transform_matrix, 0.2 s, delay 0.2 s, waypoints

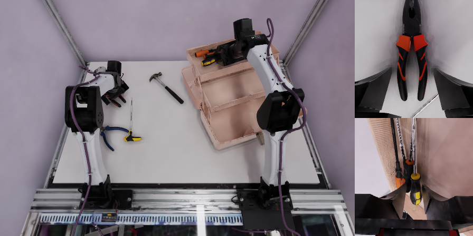R 569 -155 214, 63 16 -76, -70 -30 -65, 35. L 502 360 18, 39 43 -81, 74 -67 0, 88. Camera -126 11 858, 51 2 -86, 1 -100 -2
right matrix: 0.332 -0.699 0.633 0.569 -0.940 -0.304 0.158 -0.155 0.082 -0.648 -0.758 0.214; gripper: 0.035
left matrix: 0.542 0.743 0.393 0.502 0.604 -0.669 0.433 0.360 0.585 0.002 -0.811 0.018; gripper: 0.088

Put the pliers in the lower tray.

right matrix: 0.332 -0.691 0.642 0.568 -0.940 -0.302 0.161 -0.155 0.083 -0.656 -0.750 0.224; gripper: 0.036
left matrix: 0.541 0.747 0.387 0.501 0.604 -0.665 0.440 0.360 0.586 -0.004 -0.810 0.017; gripper: 0.066
